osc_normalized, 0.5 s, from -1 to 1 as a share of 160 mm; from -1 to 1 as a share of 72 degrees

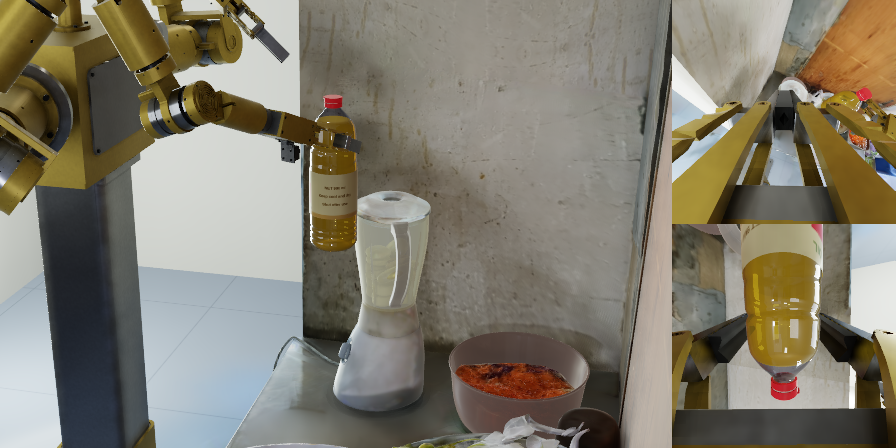R 446 -10 560, 33 86 -38, -94 35 0, 74. L 290 176 675, 73 2 -69, 32 -89 31, 0. Camera 857 -1698 1060, -22 91 -35, 97 24 0

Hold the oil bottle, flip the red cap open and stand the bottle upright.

[0.000, 0.000, 0.000, 0.000, 0.000, 0.000, 0.28, 0.382, -0.685, -0.129, 0.161, -0.006, -0.392, 1.00]
